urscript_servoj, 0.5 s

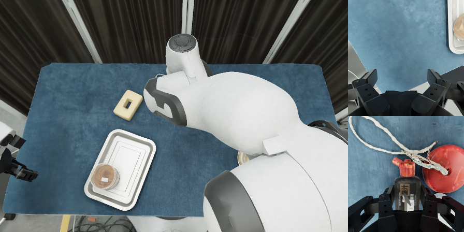R joints 23 36 -2 -107 1 143 -27, 595 -14 50, 1 0 -100, 5 -100 0, 41. L joints 17 -17 17 -162 8 145 8, 307 443 150, 0 0 -100, -44 -90 0, 85. Camera 208 -16 859, 37 3 -93, 4 -100 -1
servoj([0.4043, 0.6197, -0.0271, -1.8654, 0.0223, 2.4938, -0.4691]) # right
rq_move(132) # right
servoj([0.3006, -0.2919, 0.2956, -2.8241, 0.1414, 2.5373, 0.1326]) # left
rq_move(1) # left

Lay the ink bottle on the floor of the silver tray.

servoj([0.5081, 0.4273, -0.0391, -2.0152, 0.0222, 2.4405, -0.1554]) # right
rq_move(251) # right
